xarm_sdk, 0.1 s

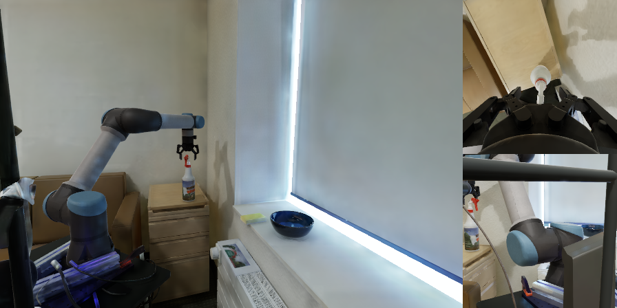R 754 130 283, 0 0 -100, 42 -91 0, 85. Camera -476 -811 530, 89 44 -14, 45 -89 1
arm.set_servo_cartesian([753.6, 130.1, 282.9, -180.0, 0.3, 25.1])
arm.set_gripper_position(849)

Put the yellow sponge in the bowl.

arm.set_servo_cartesian([753.5, 130.2, 299.4, -179.9, 0.1, 25.2])
arm.set_gripper_position(850)
